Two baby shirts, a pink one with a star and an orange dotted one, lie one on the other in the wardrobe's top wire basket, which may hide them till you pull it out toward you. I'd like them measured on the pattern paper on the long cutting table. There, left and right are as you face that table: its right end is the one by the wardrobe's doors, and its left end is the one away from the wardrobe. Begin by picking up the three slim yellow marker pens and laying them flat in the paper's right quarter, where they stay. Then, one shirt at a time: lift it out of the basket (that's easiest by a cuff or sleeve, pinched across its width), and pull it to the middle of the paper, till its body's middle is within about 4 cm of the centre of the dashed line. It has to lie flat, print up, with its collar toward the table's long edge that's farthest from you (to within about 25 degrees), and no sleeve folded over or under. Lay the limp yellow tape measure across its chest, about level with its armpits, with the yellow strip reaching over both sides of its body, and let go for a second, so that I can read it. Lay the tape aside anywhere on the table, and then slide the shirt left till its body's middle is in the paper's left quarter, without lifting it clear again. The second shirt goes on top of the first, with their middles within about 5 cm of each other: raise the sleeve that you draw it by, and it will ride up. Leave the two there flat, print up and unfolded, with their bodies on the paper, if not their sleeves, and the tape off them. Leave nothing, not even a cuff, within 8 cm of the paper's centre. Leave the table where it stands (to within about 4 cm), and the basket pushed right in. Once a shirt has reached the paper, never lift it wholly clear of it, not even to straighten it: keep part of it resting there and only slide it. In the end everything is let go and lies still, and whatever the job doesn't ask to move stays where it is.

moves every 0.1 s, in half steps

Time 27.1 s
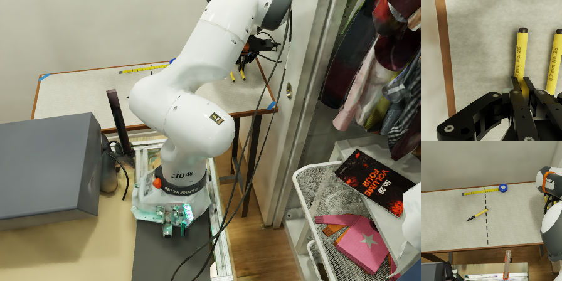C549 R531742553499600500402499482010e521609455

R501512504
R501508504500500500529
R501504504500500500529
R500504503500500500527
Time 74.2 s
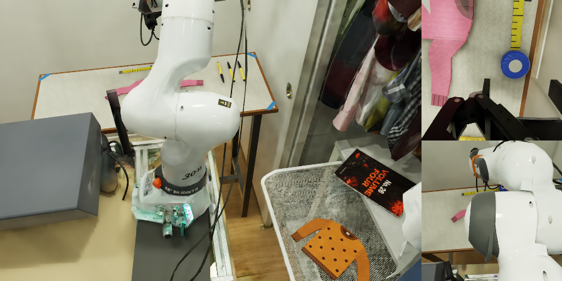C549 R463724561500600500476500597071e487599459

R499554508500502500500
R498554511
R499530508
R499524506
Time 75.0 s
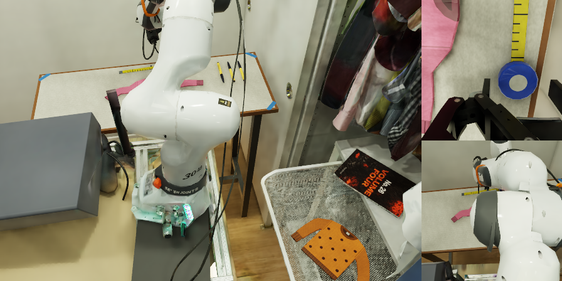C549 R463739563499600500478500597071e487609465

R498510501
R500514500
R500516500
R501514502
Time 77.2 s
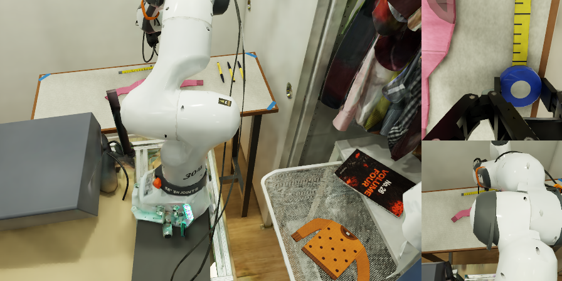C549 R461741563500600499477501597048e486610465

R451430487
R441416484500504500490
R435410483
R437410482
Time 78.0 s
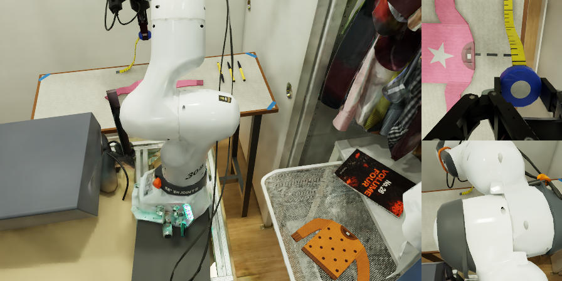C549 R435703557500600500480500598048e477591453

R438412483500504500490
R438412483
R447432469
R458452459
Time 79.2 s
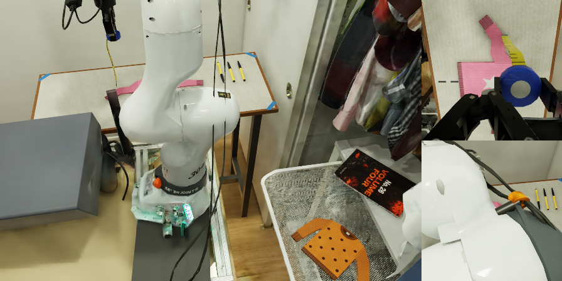C549 R417686524500600499484501599048e473573430

R530534463
R545542484
R551546505
R549544509
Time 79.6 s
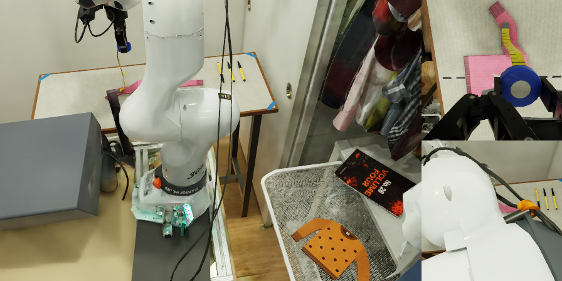C549 R426695521500600499485501599048e475572428

R547544513
R549546513
R547546513
R546548511
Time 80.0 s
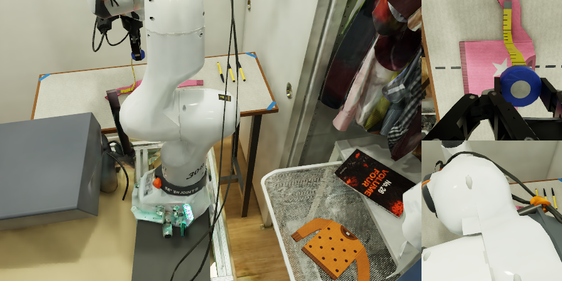C549 R437704523499600499485501599048e477574432

R546548511
R547548513
R546548511
R546548511
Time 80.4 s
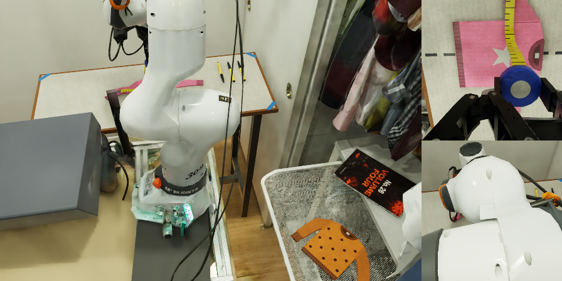C549 R447714524499600499485501599048e480576436

R546550511
R547550513
R547548513
R546548511
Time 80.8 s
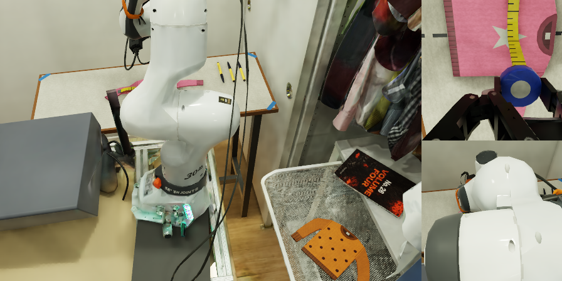C549 R458724526499600499485501599048e483580442

R546548511
R544548512
R526528511
R520524510
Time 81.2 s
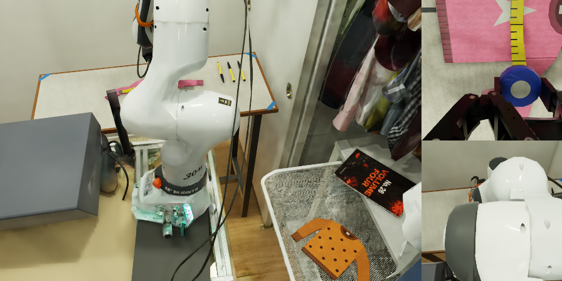C549 R466732527499600499485501599048e486585447

R520522507
R529530509
R519524509
R510516507
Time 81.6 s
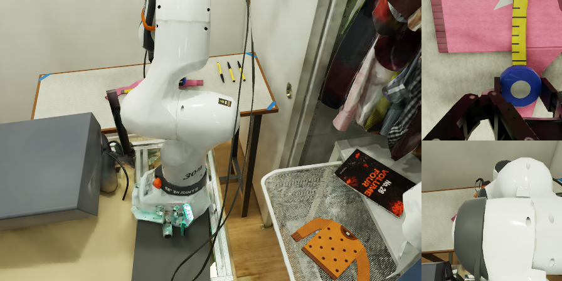C549 R470737528499600499485501599048e487587450

R509512506
R513514508
R510512507
R509512506
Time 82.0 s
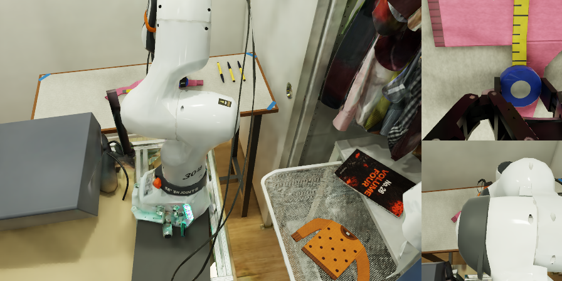C549 R473739528499600499485501599048e488588451

R509512506
R509512506
R505506506502500499540
R501502504502500499540
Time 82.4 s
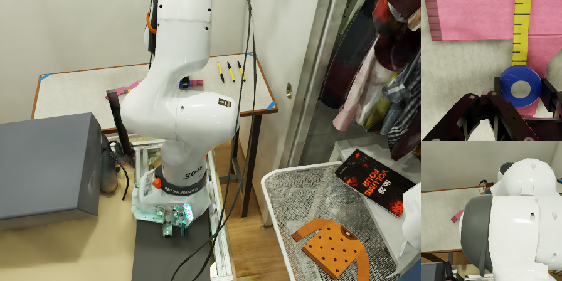C549 R474740529500600499485500599052e488589452

R498502504500500500540
R498502501500500500532
R500502503500500500522
R497502502500500500513
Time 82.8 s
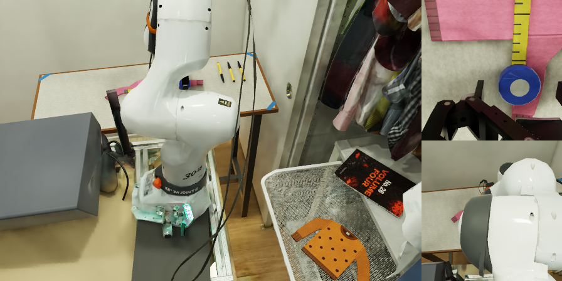C549 R474740529500600500485500599086e488589452

hold
hold
hold
hold
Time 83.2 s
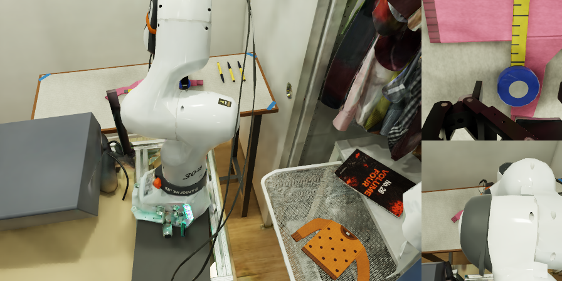C549 R474740529500600500485500599088e488589452

hold
hold
hold
hold
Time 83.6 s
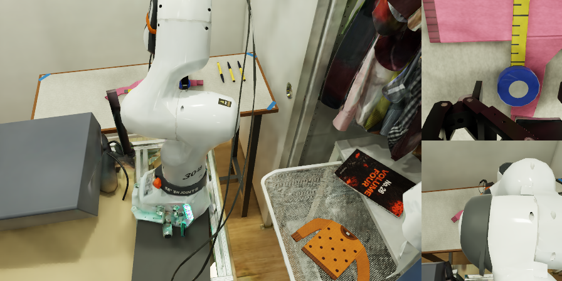C549 R474741529500600499485500599088e488590452

hold
hold
hold
hold
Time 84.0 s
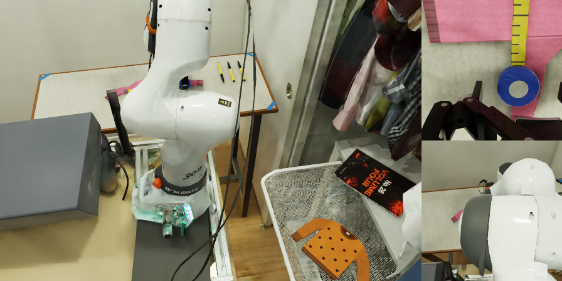C549 R474741529500600499485500599088e488590452

hold
hold
R500500500500500500460
R500500500500500500460
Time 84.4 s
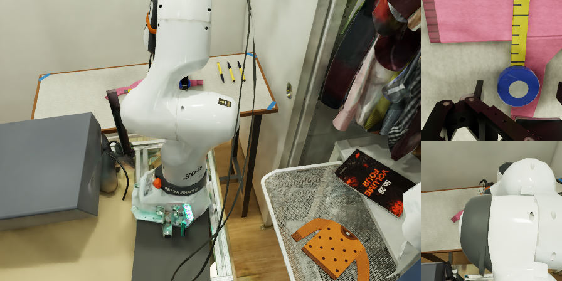C549 R474741529500600499485500599080e488590452

R500500500500500500460
R500500500500500500460
R500500500500500500460
R500500500500500500460
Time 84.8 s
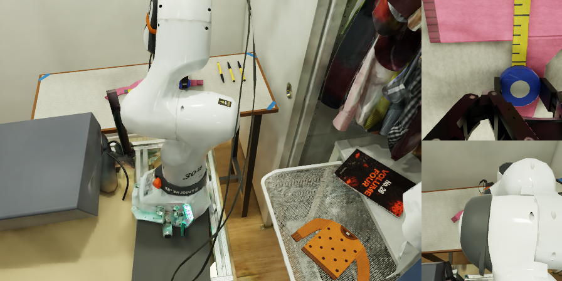C549 R474741529500600499485501599048e488590452

R500500500500500500460
R500500500500500500460
R495476504500500500460
R489452506
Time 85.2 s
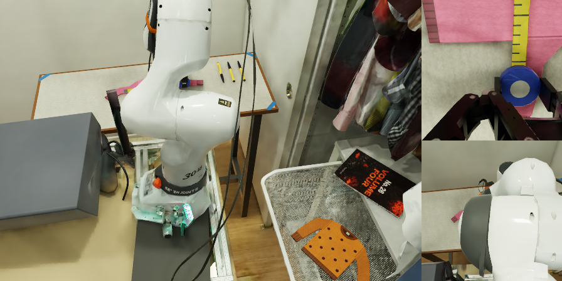C549 R473738530500600500485500599048e488589451

R485444526
R480456544
R482486563
R483500567
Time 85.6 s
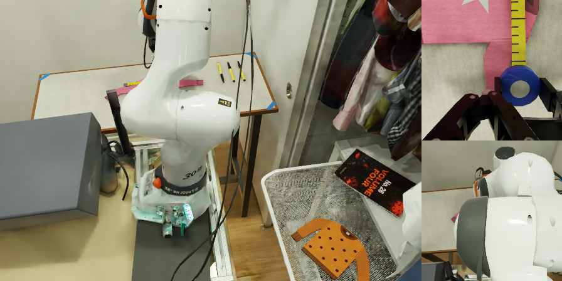C549 R470731540500600500485500599048e487589451

R483506567
R483504567
R484504569
R485504568
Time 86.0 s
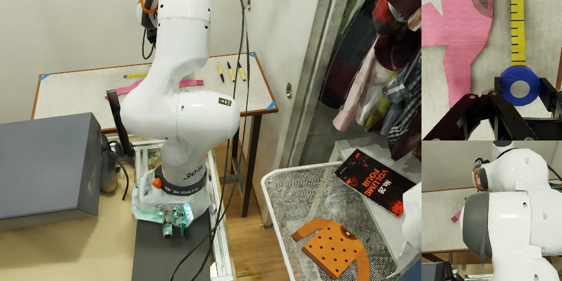C549 R466732554500600500485500599048e486597458

R491504542
R502516526
R507524520500502500490
R509530526
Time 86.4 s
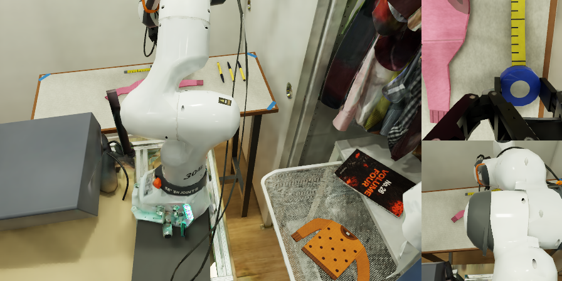C549 R467736560500600499486501599048e486604462

R503520520
R504512509
R507510502
R508514501
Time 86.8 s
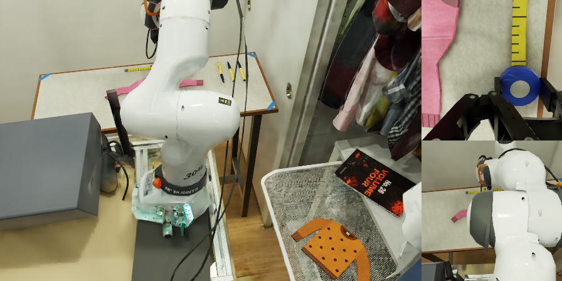C549 R468739562500600499486501599048e486607464

R505514504
R505512504
R505512504
R505512504
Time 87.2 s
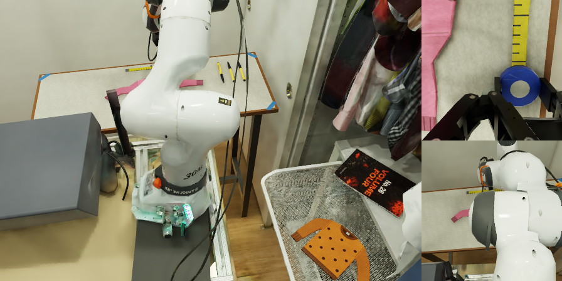C549 R470742562500600499486501599048e486609465

R504506502500498500522
R501500502500498500522
R501500502500500500522e489498498
R500500500500500500515e489498498
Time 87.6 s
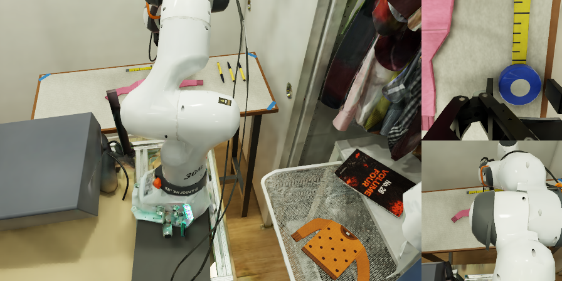C549 R470742562500600499486501599067e486610465

R497500500502498499505
hold
hold
hold
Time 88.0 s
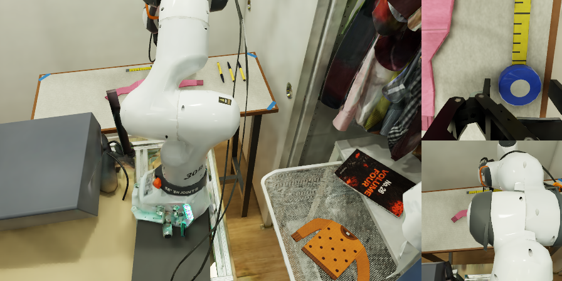C549 R470742562500600500485500599070e485609465

hold
hold
hold
hold
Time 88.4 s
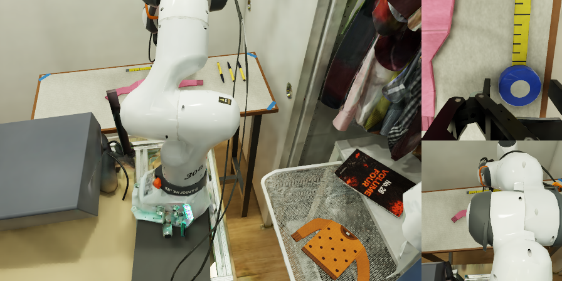C549 R470742562500600500485500599070e485609465

hold
R497476500
R496452498
R480440483498496501500
R463446467498490501500
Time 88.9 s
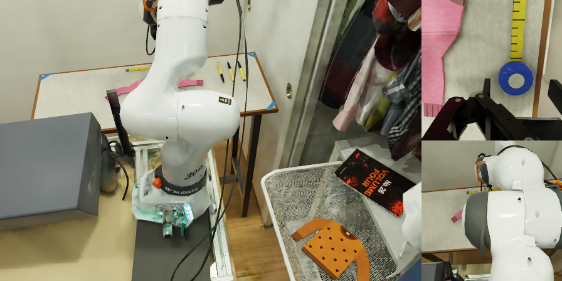C549 R467733561500600500483500599070e484603462

R449474458500486500500
R449490458500484500500
R449502458500484500494
R450500460500484500494
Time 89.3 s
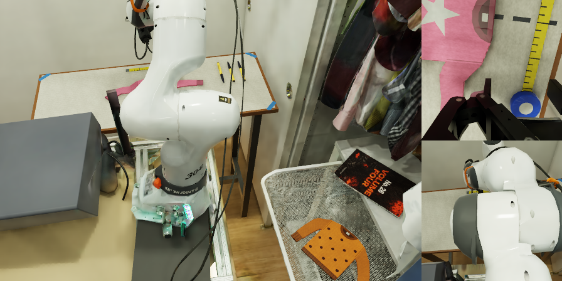C549 R456731552500600499471501596066e481597458

R449496458500484500494
R446494458500484500500
R450496460502484499500
R450498460502484499500
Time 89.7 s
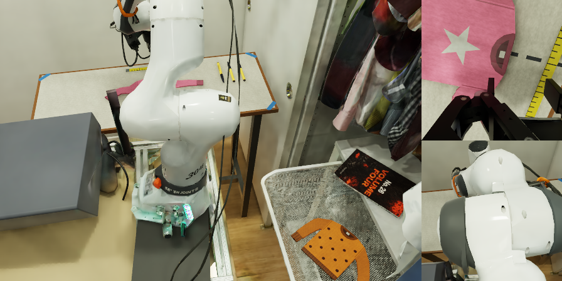C549 R445730543500600499460501591061e478593454

R448498459500486500500
R448496459500486500500
R450496460500484500494
R449496458500484500494
